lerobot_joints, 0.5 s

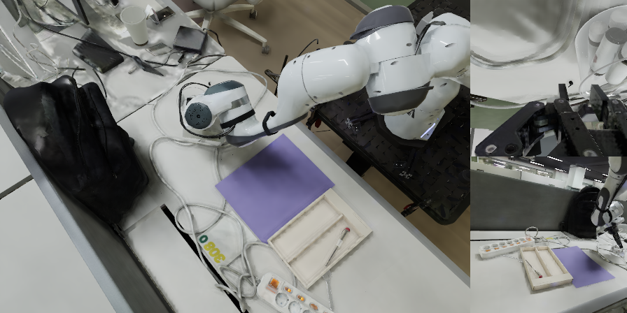R joints -6 57 -36 -89 -13 131 118, 473 -502 93, -43 -50 -75, 67 -73 10, 30. Camera 847 67 1041, -29 -33 -90, -76 65 1
{"j1.pos": -6.3, "j2.pos": 57.1, "j3.pos": -35.8, "j4.pos": -89.0, "j5.pos": -13.3, "j6.pos": 130.9, "j7.pos": 118.5, "grip.pos": 34}

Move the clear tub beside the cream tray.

{"j1.pos": -7.6, "j2.pos": 62.3, "j3.pos": -36.6, "j4.pos": -85.9, "j5.pos": -14.0, "j6.pos": 132.8, "j7.pos": 119.4, "grip.pos": 34}
